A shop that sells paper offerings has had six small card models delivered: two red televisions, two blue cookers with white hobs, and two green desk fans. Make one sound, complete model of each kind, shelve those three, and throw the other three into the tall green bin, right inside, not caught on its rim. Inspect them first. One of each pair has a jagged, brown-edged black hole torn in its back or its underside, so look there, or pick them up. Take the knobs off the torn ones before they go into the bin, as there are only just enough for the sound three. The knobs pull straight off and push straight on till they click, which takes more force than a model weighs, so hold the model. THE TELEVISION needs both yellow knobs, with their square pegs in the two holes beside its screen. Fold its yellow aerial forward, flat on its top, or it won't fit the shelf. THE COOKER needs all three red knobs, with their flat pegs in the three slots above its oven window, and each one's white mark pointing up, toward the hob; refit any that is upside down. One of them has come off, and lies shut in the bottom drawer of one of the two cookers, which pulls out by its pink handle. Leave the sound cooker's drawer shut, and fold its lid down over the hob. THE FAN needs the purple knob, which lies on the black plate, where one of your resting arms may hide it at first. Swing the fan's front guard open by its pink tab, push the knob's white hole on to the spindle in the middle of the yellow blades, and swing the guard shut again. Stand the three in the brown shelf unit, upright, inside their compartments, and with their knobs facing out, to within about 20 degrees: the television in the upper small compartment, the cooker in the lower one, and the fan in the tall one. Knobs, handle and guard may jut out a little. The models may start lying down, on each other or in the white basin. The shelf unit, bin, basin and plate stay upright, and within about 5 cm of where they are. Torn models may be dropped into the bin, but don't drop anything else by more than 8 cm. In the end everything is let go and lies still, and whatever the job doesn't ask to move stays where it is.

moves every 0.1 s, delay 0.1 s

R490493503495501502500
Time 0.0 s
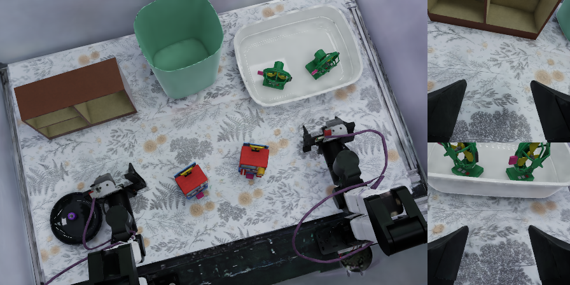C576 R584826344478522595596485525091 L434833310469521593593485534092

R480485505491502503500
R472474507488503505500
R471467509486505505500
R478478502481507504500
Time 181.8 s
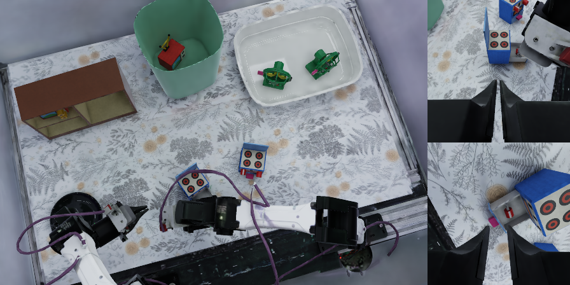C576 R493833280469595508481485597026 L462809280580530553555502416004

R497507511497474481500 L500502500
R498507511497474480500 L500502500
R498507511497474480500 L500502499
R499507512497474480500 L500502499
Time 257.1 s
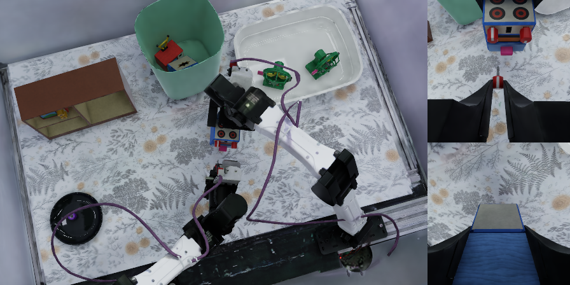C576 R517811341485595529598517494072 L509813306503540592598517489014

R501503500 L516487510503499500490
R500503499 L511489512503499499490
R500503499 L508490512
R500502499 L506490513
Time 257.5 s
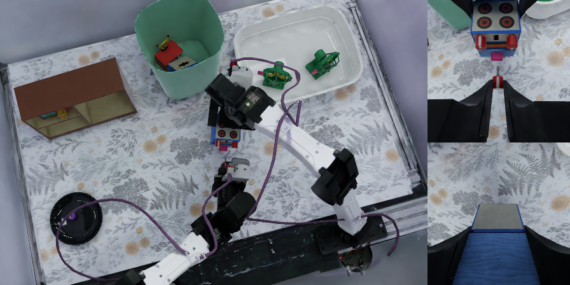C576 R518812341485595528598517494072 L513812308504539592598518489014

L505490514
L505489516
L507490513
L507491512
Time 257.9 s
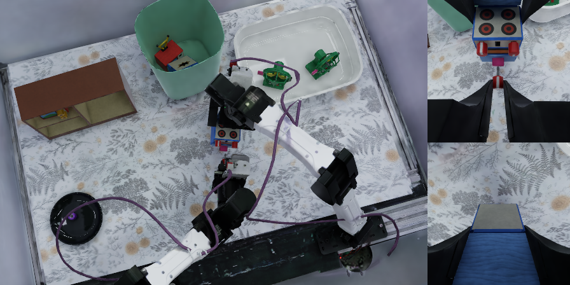C576 R518812341485595528598517494072 L513812311502538592598518491014

L508491511
L509491510
L509491509
L509492507
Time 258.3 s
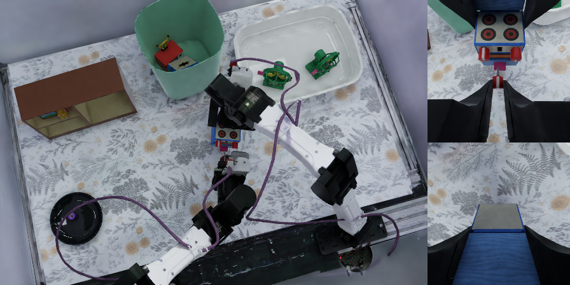C576 R518813341486595528598516494072 L513811312501538592598518491014

L508492506
L508492505
L508492505
L507493505
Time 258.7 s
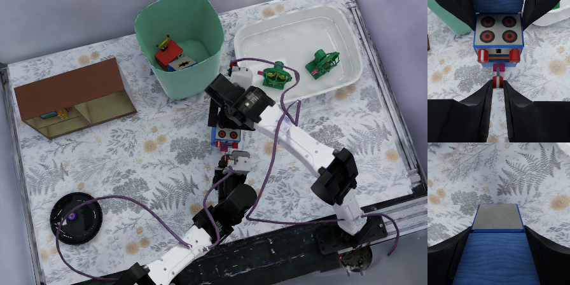C576 R518813341486595528598516494072 L514811313502538593598518491014

L504496503
L502499501
hold
hold
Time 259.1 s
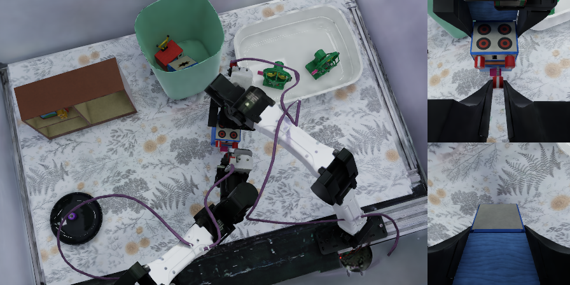C576 R518813341486595528598516494072 L515809314503537593598517490014

hold
L497500497501499501490
L495500493502499502490
L495500493502499502490
L494500493
L494502493
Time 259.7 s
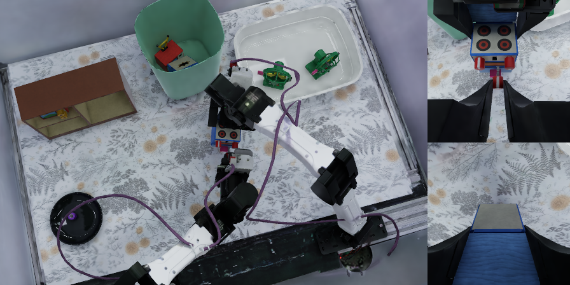C576 R518813341486595528598516494072 L515809314504536593598517490014

L494502493
L494502493
L494502495
L495501499
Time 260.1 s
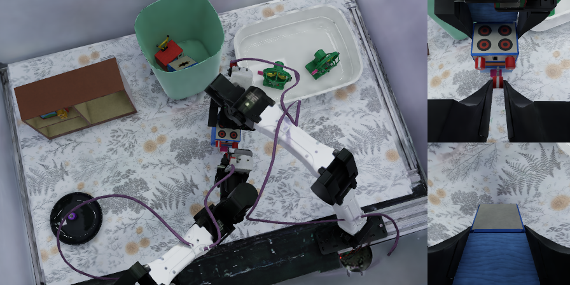C576 R518813341486595528598516494072 L515810314503536593598518490014

L497497503
L499496506
L500496508
L500497509
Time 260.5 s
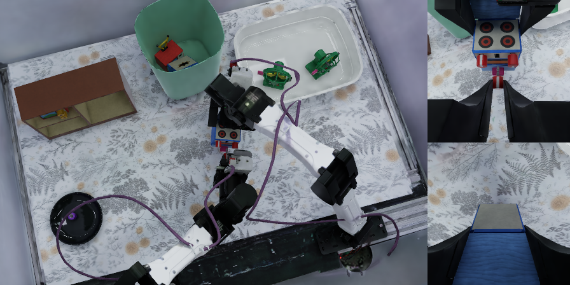C576 R518813341486595528598516494072 L514810314502536593598519490014

L500497509
L501498508
L502498507
L503498506
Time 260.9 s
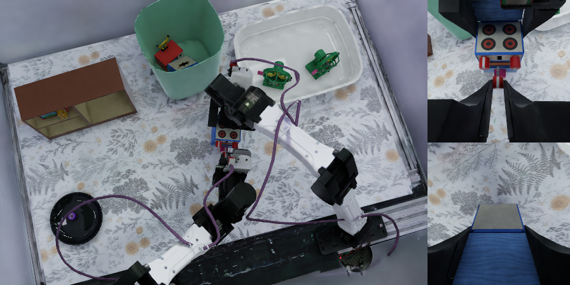C576 R518813341486595528598516494072 L513810315502535593598520491014

L503498506
L503498506
L502498506
L502498504
L502499502
L502500500
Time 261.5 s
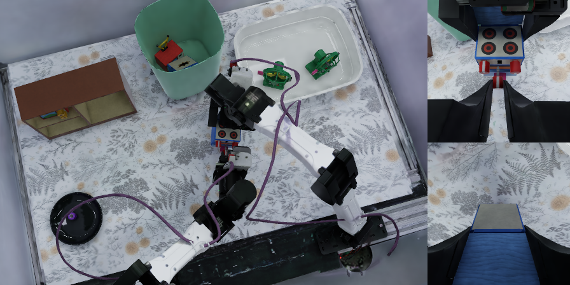C576 R518813341486595528598516494072 L514809316501535594598519491014

hold
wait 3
L501500501
L501500503
L501500504
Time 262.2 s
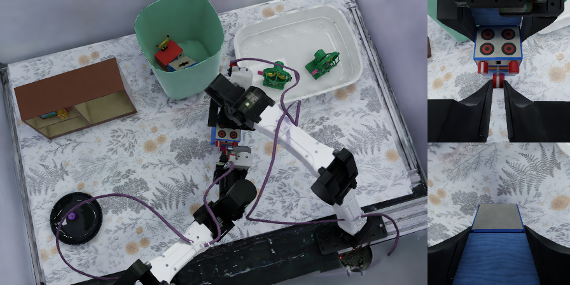C576 R518813341486595528598516494072 L514809316502535594598519491014

L501499504
L500499504
L499498504
L499499503
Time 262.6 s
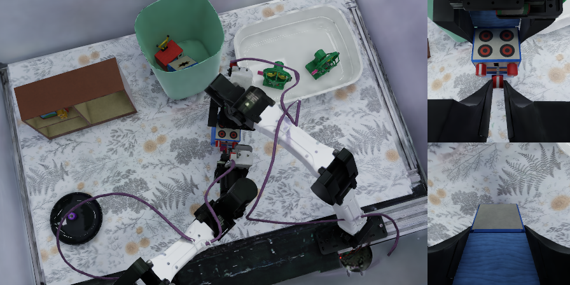C576 R518813341486595528598516494072 L515809317502536593598519490014

L499499503
L499499503
L499499504
L499499505
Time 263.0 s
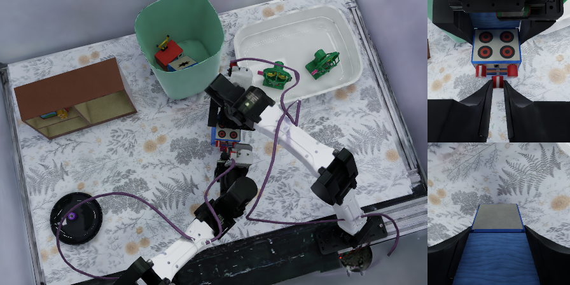C576 R518813341486595528598516494072 L515810318502536593598519490014

L499499505
L500499506
L500498507
L501498509
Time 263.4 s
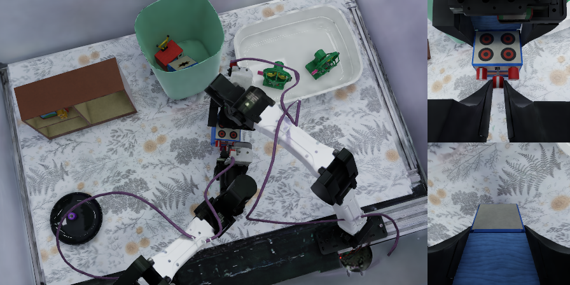C576 R518813341486595528598516494072 L514810319502536593598519491014

L501498510
L501499508
L501498508
R501500497 L501498509
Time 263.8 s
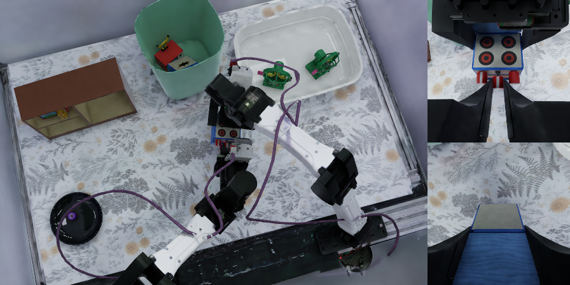C576 R518812342486594530598516494072 L514810321501536593598520491014

R501500497 L502498511
R501500496 L502498513
R501500496 L502498513
R501500496 L502498512
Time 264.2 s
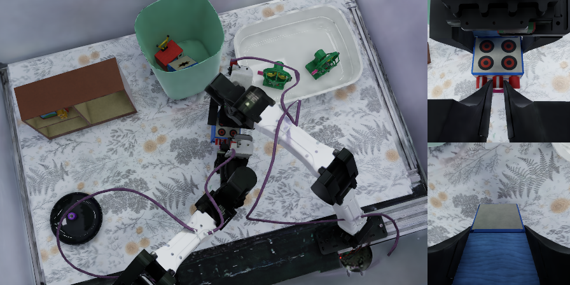C576 R518812343486594530598517493072 L515810323501536593598520491014

R500500495 L500498512
R499500493 L499498510
R498500492 L499498509
R498500491497498500490 L499498507
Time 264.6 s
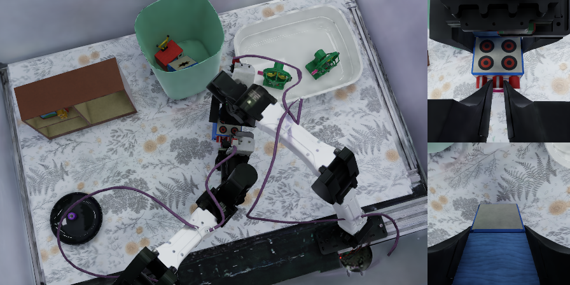C576 R519812344486594531598517492072 L515810325502536593597520490014

R498500491497498499490 L499498507
R498501491497498500490 L499498506
R498500491497498500490 L499498506
R498500491497498500490 L499498506
R498500490497498500490 L499498507
R498500491497498500490 L500500500500500500490
R498500491497498500490
R498501490497498500490
R498500490497498500490
R498500490497498500490
R498501491497498500490
R498501491497499500490
R498501491497499500490
R498501491497499500490
R498500491497498500490 L501500500500500500514
R498500491497498500490 L501500500500500500505
R498500491497498500490
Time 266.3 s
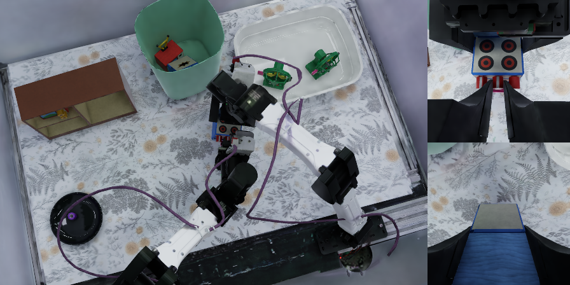C576 R519812344486594531598517493072 L515810325502536593597521490018

R499500496
R499500497
R499500497
R499500497
R499500497 L501500493
R499500497 L500500486
R499500497 L499501473
R498500497 L497502460
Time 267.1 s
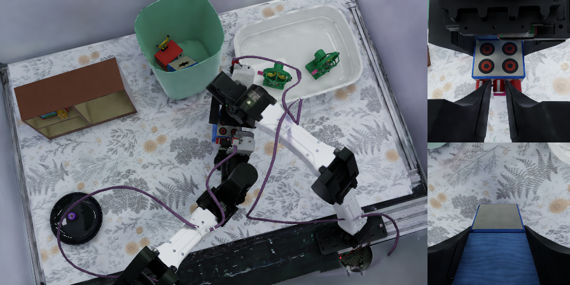C576 R519813343486595529598516493072 L515810325501537593597521490019

R498499500 L495501463
R500498509503502500490 L498500472502499505528
R503497519506504501490 L502501481504499512528
R502497521507504501490 L506505483505500519522
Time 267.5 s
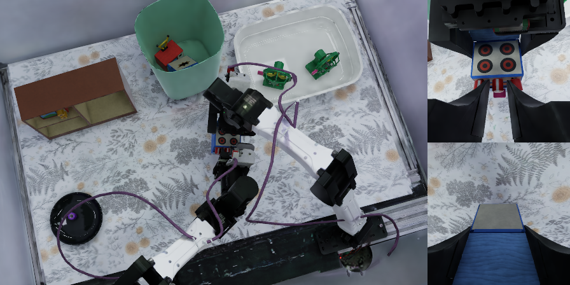C576 R517813336486597521599515496072 L515809318501535594597522491025

R501497521507504501490 L509507483506501525520
R501497521508504501490 L511508484506502528520
R500497520507504501490 L512509483505503530520
R499497519507505501490 L512510482504504532520
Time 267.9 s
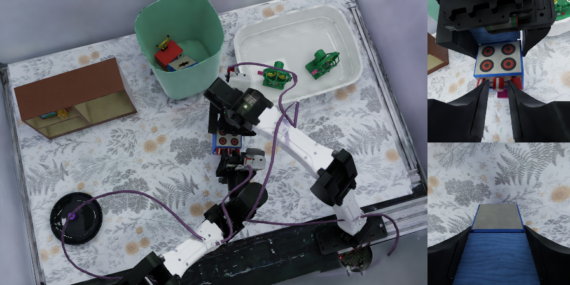C576 R518813336486597521599514497072 L516808317492526596592538497025

R498497518506505502490 L513511481502505534520
R494497515505504504490 L515513482501507533509
R490497505502501505490 L512513485501507532500
R496499496 L501506491503503531500
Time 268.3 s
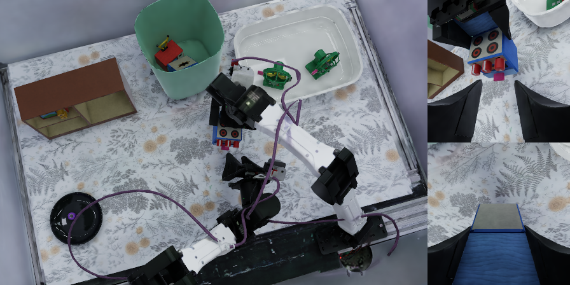C576 R518812343485594530598518493072 L523810314494519598576564492046

R501501492497498499490 L494502493504501531500
R502501491497498498490 L493503493504501532500
R503502492497498498490 L493505492503502532500
R504501493497499497490 L494506492503503532500
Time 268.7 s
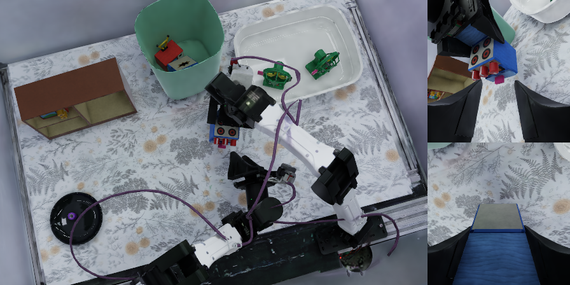C576 R517812343484594530598519493072 L523810315493512599560580495046

R504501495498499497490 L494505493503504532500
R504501496 L494504494503505531500
R502504497 L494504495502505531500
R502505498 L496503496502507531500
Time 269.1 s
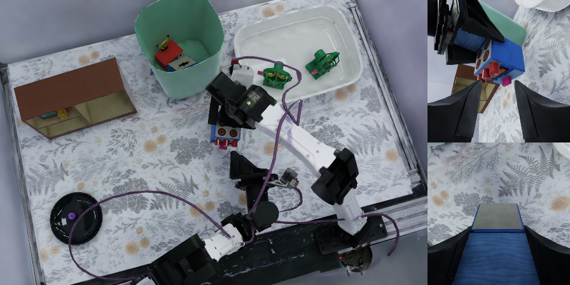C576 R518811342485595528598517493072 L522810315494505600534594497046

R501504499 L496503496502508531500
R500504499 L495505497502508531500
R500504499 L494505499503508531500
R500504500 L493505500503508530500
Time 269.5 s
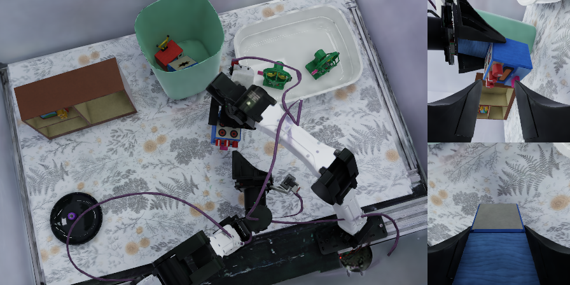C576 R518811341486595528598517493072 L522809316500501600509600499046

R501504500 L493504500503508529500
R501504501 L495503498502506522500
R501504501 L498503497501505515500
R501504501 L499504496499503509500
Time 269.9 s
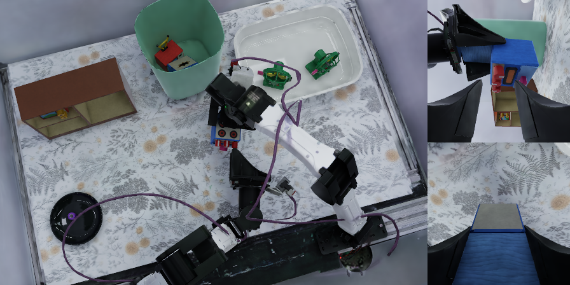C576 R518811341486595528598517493072 L521809317505497600489599504046

R501504501 L497506495498502506500
R501504501 L496508495498501505500
R501504501 L496508495498501505500
R501503501 L496507496498501504500
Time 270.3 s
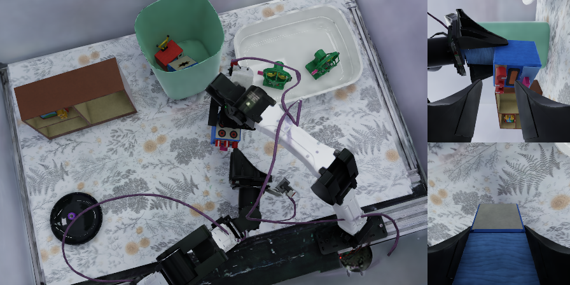C576 R518812341486595528598517493072 L521809317506497600486599504046

R501502501 L498503497
R500501501
hold
L501498500
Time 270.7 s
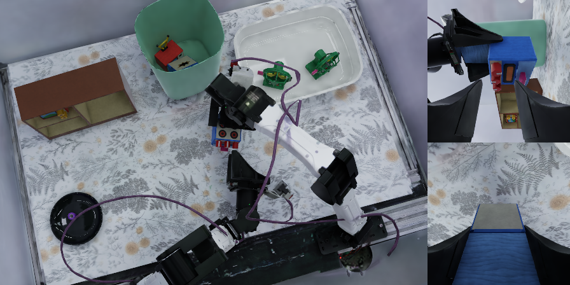C576 R518812341486595528598516493072 L520811316507499600483599503046

L500498500
L500498500
hold
L500498500
L501498500
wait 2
L500498500
L500498500
hold
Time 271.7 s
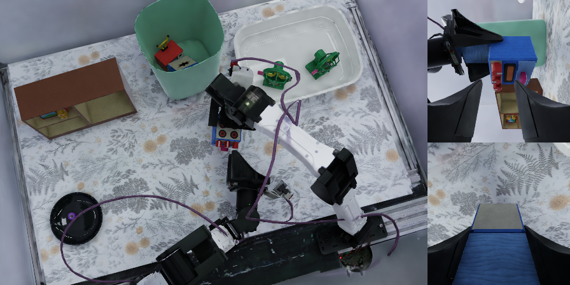C576 R518812341487595528599516493072 L520811316507499600483598502046

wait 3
L501500502
L501499503
L502499508
L503498511499500499500
L503497513
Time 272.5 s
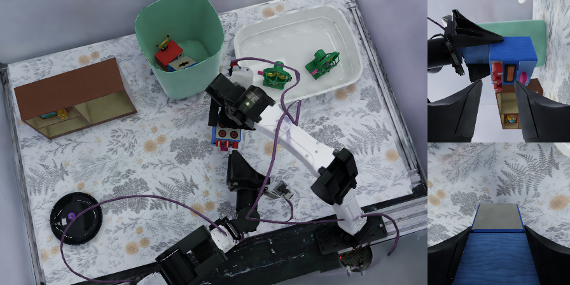C576 R518812341487595528599516493072 L520810316508499600482598502046

L503497514
L503497513500501498500
L503498512
L503498512
